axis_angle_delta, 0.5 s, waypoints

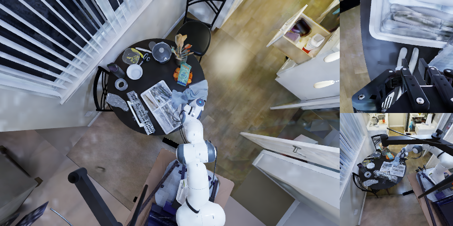R 561 242 78, -15 7 -99, 38 93 1, 25. Camera 390 368 1441, 5 2 -100, 44 -90 0

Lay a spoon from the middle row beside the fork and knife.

position: -7.1 3.2 0.0; rotation: -0.06 -0.13 0.99 44.7; gripper: 2.5
